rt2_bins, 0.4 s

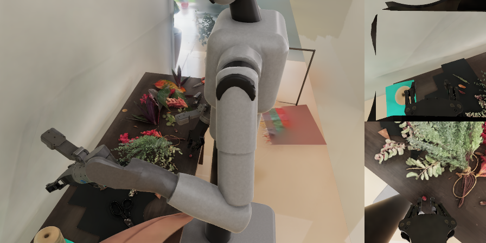R 154 -70 46, 35 32 -88, 67 -74 0, 22. L 461 322 231, 77 -22 -60, -27 -96 1, 72. Camera -2 744 848, 18 -76 -62, -97 -23 0

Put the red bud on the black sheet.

0 127 129 121 128 128 128 172 128 128 128 128 128 128 0
